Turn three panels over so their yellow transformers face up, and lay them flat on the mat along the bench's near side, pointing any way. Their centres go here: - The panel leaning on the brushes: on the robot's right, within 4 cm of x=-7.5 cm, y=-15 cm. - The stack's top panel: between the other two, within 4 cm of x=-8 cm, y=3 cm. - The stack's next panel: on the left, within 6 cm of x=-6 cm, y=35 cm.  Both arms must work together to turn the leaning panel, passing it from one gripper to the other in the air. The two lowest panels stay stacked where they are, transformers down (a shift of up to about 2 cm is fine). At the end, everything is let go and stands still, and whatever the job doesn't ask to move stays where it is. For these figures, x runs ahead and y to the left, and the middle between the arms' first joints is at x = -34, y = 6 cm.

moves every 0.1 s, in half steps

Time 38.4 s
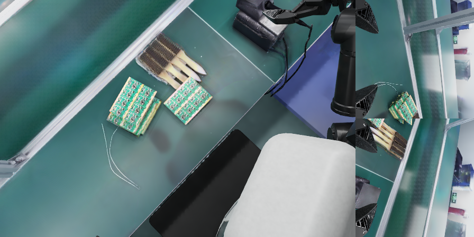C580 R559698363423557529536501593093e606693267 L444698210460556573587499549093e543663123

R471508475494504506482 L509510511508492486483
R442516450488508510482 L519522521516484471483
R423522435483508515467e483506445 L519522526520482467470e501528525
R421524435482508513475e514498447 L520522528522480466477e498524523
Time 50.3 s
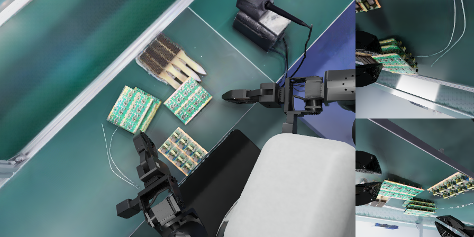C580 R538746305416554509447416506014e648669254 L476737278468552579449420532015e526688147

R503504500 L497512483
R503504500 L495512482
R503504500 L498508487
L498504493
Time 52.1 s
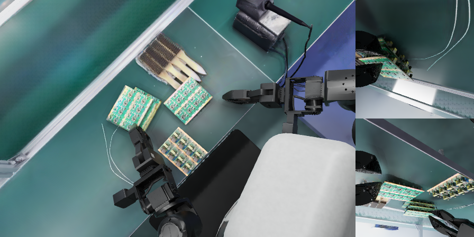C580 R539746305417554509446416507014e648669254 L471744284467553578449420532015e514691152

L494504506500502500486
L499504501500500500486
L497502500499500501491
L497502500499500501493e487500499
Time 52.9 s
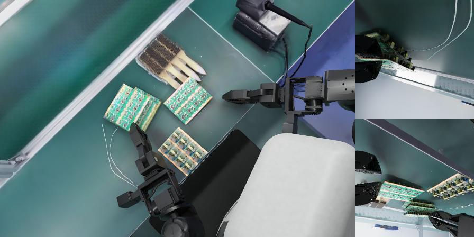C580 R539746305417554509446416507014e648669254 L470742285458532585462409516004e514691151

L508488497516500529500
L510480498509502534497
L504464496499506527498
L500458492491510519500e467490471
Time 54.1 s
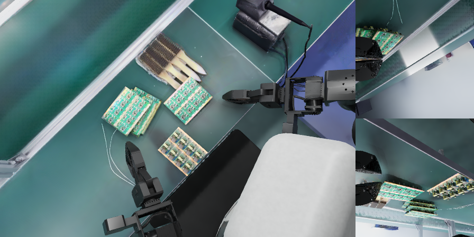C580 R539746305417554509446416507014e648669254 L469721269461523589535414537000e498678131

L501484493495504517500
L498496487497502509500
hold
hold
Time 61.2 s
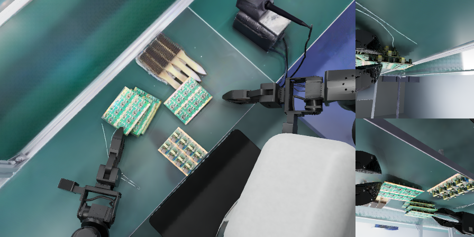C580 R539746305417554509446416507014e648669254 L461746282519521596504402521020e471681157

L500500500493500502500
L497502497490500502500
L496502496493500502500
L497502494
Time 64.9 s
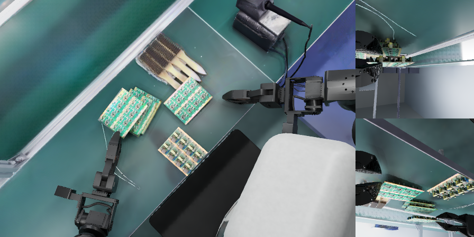C580 R539746305417554509446416507014e648669254 L459742278519512597503401512015e471680155

L503526497
L504522498497502500490
L506520500
L504512501492502500514
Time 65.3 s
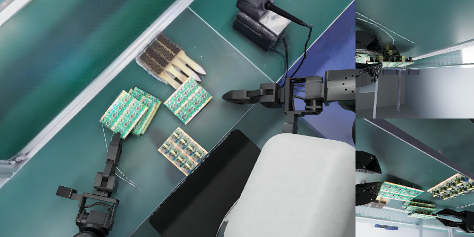C580 R539746305417554509446416507014e648669254 L460745278519514597503401514015e471680157

L506506503487502502511
L504500501485502505509
L503500500483500503500
L504500504490500502500
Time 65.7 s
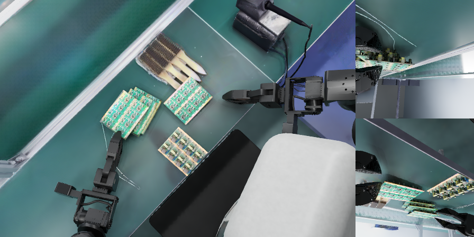C580 R539746305417554509446416507014e648669254 L460746279519525595505403524025e470679155

L507500507
L506504508
L509502511
L506502506506500500495
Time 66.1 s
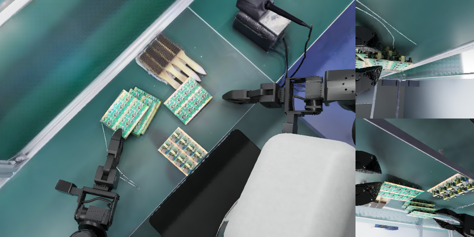C580 R539746305417554509446416507014e648669254 L461745280519524595505403524025e470679155

L504502498510500498495
L503504497514500497476
L503502497517502497478
L506506497508502497486
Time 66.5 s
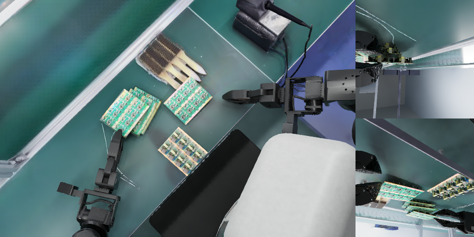C580 R539746305417554509446416507014e648669254 L460744280520513597503401513015e471681158

L504504498501500499486
L504494498500500500486
L503484497
L500476497
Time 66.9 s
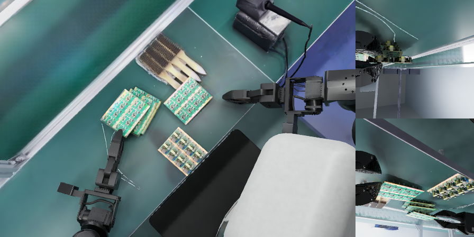C580 R539746305417554509446416507014e648669254 L461742280520513597502401513015e471680157

L500472497e505498483
L503468497e507498481
L501464496503500500490
L500478497
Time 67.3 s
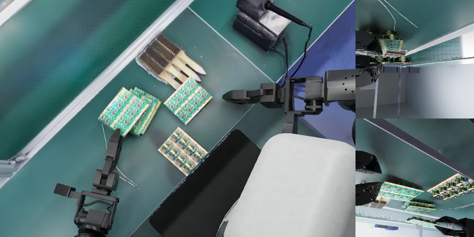C580 R539746305417554509446416507014e648669254 L461736279519512597503401512015e472679153

L501496499
L504502498
L504502498
hold
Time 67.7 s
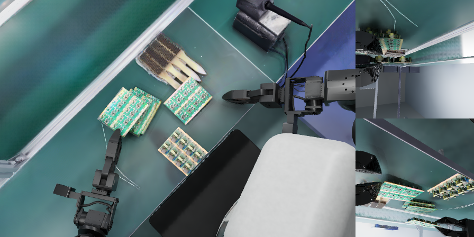C580 R539746305417554509446416507014e648669254 L461736279519512597503401512014e472679152

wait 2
L500478494499502510490
L497456489499502518490
L491438478501502531490
L492438470500504541490
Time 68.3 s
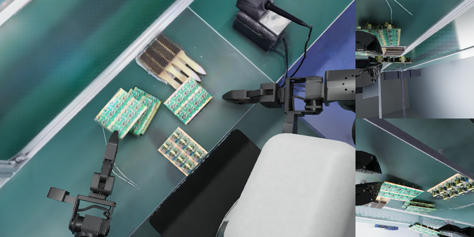C580 R539746305417554509446416507014e648669254 L460728276519516597520403513014e471674144

L496448460503504552490
L499458455509504561490
L506470448507504562490
L506476445506504564490
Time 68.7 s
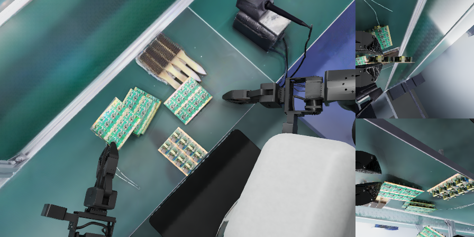C580 R539746305417554509446416507014e648669254 L459720267513519597561421508014e471664131

L506480442504504565490e520458444
L507484440504502565490e523460450
L504486438503500566490
L505492433500502566490
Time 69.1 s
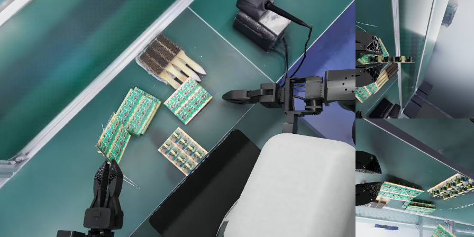C580 R539746305417554509446416507014e648669254 L459716255504521598592461505014e473655122

L504494432497502569490
L501498429496502571490
L501504424495502569490e511454471
L495512415490500571490e518456470
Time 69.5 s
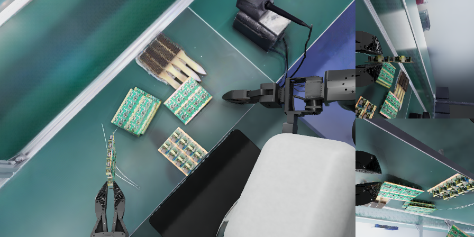C580 R539746305417554509446416507014e648669254 L460715240493522597599515503014e474645116

L489518407488496571490
L488520403486496570490
L488528403483498567490
L484534404480498567490
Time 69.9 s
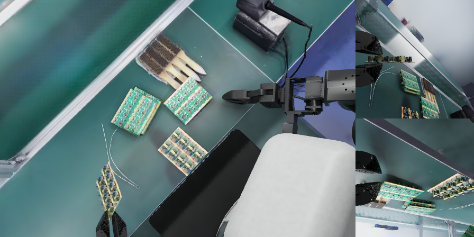C580 R539746305417554509446416507014e648669254 L458720222480525595578563500014e481638110

L484536416479502566490
L484540427477508564490e553496479
L485548444479512557490e534510491
L482556455481510551490
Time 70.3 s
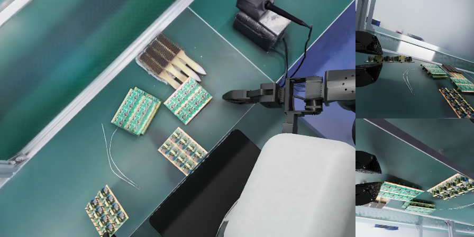C580 R539746305417554509446416507014e648669254 L456729208475529592541590483014e490638107

L488556472485510541490
L494554480488510530490
L497530492493506516490
L497510497
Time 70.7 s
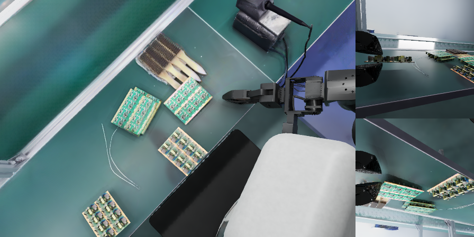C580 R539746305417554509446416507014e648669254 L455737205475531592523594475014e490642108

hold
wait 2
R489504503503502508500 L500512500
R477510503503502517500 L499524499
R475516501502502516500 L501528499
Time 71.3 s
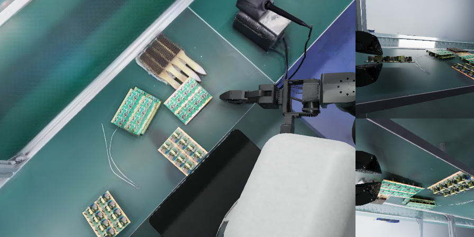C580 R536747305413548510453412505014e646671254 L454740205474531592523594475014e491645109

R475514503503502511500 L501526499
R477508503502502507500 L501522501
R479506502 L500522500
R479504505 L504522498486500503514
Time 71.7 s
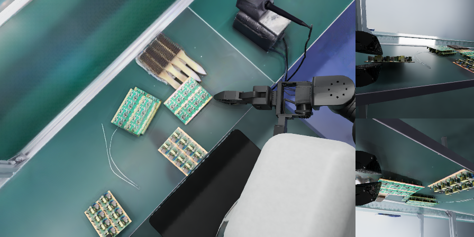C580 R532749306411544511456410505014e643674254 L454745204474533591522594473015e491648110

R480504503 L506522497473502508506
R482504505 L508518500475504506507
R483502503 L506514503478506506500
R483500503 L503514503480504506505
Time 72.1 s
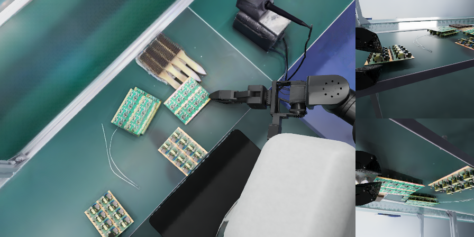C580 R528749307411544512456410505014e641676255 L455750204474548584517588455023e491645109

R484500502 L502514504485502505500
R492502500500500500487 L504506496493502502506
R500502500500500500487 L507498490500502500505
R501502501500502500493 L508496480500500500506
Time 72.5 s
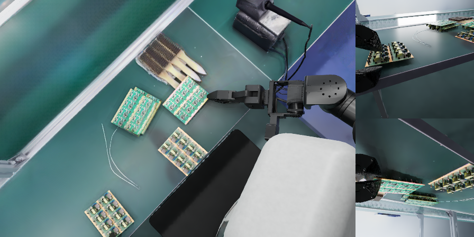C580 R527749307411544511457410505006e640677255 L456751203474551582515586451029e491644108

R501504501500502500495 L508498472499500499505
R501498501500500511495 L511490469
R502492504503500523495 L509482470
R502488504503500523496 L510458487501502496500
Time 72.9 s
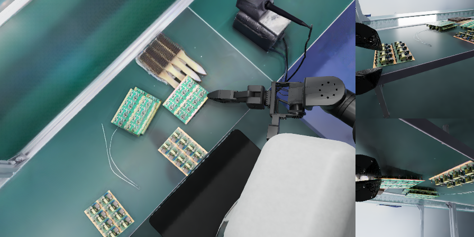C580 R527747307406533512467406504004e640677255 L458747197475551582516586451032e491638106

R499484504502500521497 L509438503503504491500
R497474506502500518498 L516420524507506484500
R497468503502500518498 L525414535508506480500
R497456500500500514498 L533418561509504476500
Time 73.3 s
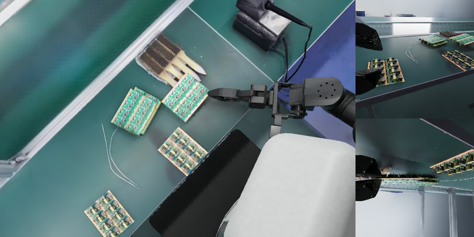C580 R526742308403520513480402503003e640677256 L462732203484550585526585454032e490628105

R500452500500498508498 L539428581511500471500
R500436497496492502498 L545436601512500470507
R500430494490486496498 L549446608512500470507
R497420492484478490498 L554460618512502467508
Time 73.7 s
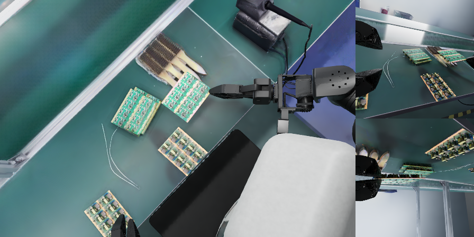C580 R526730306403523504478403508003e644673260 L471721223493546588545580461038e485629107

R496418490480474486499 L559472623510504463505
R488422489477476481499 L561484619508508463500
R481432485475478477499 L559492603506512467500
R484456488487486488499 L540500566504510482500
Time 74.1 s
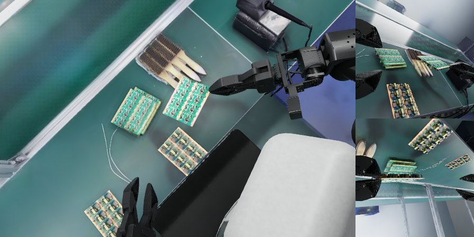C580 R524717304408535484462410519003e648667275 L481717245508541591562569463041e468638118

R483468486487488485499e503476552 L534506563500512480500e520576514
R480468478478486474499 L540506580499512472500
R471456478482486472499 L536492593504510473500
R474466475482488469499 L533494587502512474500
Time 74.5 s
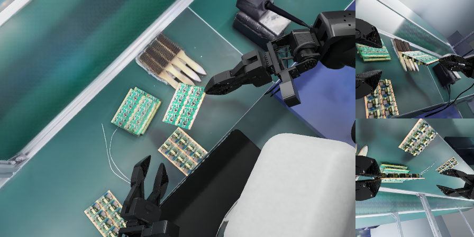C580 R521712301418550471443423527002e647662286 L490719259524540588570556456041e473656123

R483478481490492485499 L532498577501512476500
R490486490 L529500571498512479500
R497498494 L517500541498508487500
R497498497 L502498516
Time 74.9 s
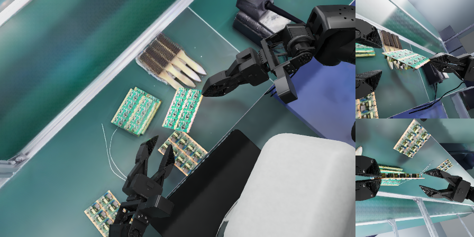C580 R519710299421553468439426528002e646660291 L494719270534538586573547451041e476669132

R499496499
R499496499
R499496499
hold
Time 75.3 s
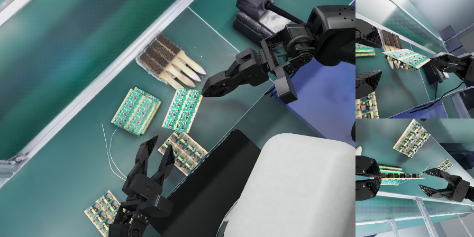C580 R519709299421553468439426528002e646660291 L494719270534538586573547450041e476669132

hold
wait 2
L503500503513498510500
L506502508524496518500
L511512505525496521500
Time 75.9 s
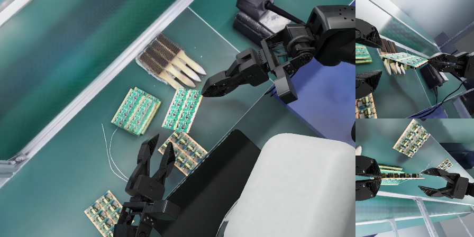C580 R519709299421552468439426528002e646660290 L495719272530530591568560458042e478671132

L510510507525496521500
L512510511525494521500
L512512514523492522500
L513510518513496512500
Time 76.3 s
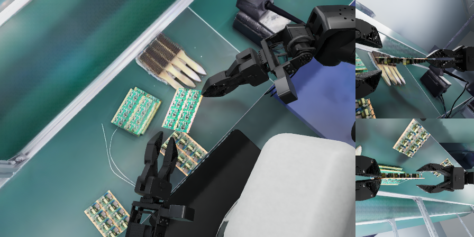C580 R519709299421552468439426528002e646660290 L497720274522518596559576472042e483675134

L513510521504498504500
L508504524503500503496
L506504522
L502504521500500500493
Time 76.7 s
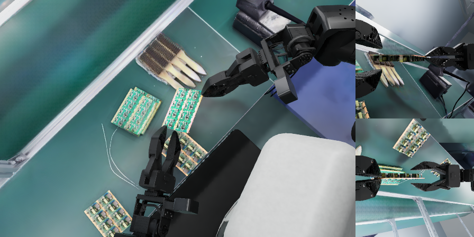C580 R519709299421552468439426528002e646660290 L499721279522516596559577474039e485678137

L502504521500500500495
L499502513499500501462
L499500504499498501464
L500500500501498501474
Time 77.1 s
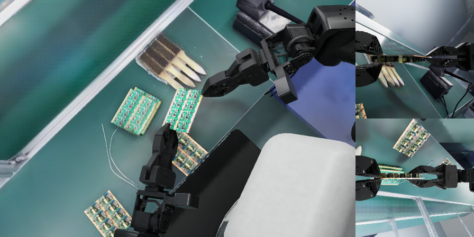C580 R519709299421552468439426528002e646660290 L498722281521517596559577474014e486680139

L500500500501500501487
L500500500500500500487
L500500500500500500487
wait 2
R500502500500498500521
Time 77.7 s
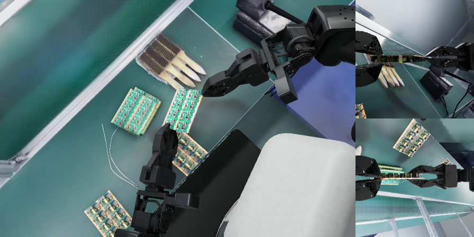C580 R519709299421552468439425528003e646660290 L498722281521517596559577474014e486680139

R500502500500498500521
R501502501500500500517
R501502501500500500507
hold
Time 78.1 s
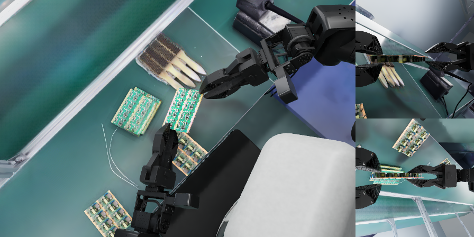C580 R519709299421552467439425528022e646660291 L498722281521517596558577474014e486680139

hold
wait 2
R520486505500500500506
R540472513500500500506
R557466535500502497510 L503494500494498480490
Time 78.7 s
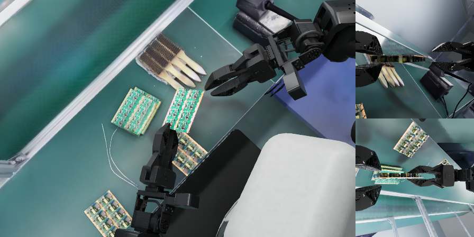C580 R524705301421552467440425528027e649657289 L499722281522517596561575473014e486680139

R566468552498506496507 L506488500489496462490
R568476568494516494510 L509484503488494455490
R565482571487524493507 L513484504486492451490e531508494
R554486565483530492507 L520486505483492445490e541510495
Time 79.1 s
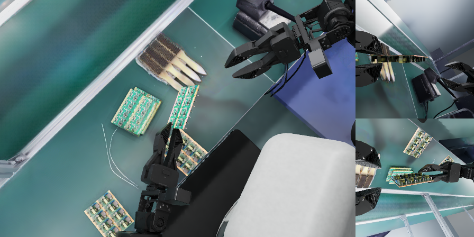C580 R537700314419553473441430540038e654651285 L501720281523520595583546470014e490681138

R545490560481534491500e519500454 L523486508483492442490
R537492549483532492500e514504453 L526488508482490441490
R529490545481532493500 L530492509480490437490
R524490542480532495500 L544494512479492433490
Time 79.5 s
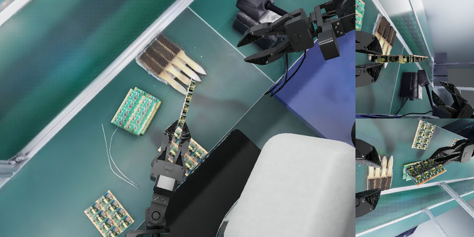C580 R544698325417554485450441563041e657651277 L507719283527523594596499473014e498683138

R521492539482532496500 L550496514479494433490
R519496538482532496500 L561496517477494434490
R516496538480532495500 L564500520476494435490
R512494539482534496505 L571500521474494434490
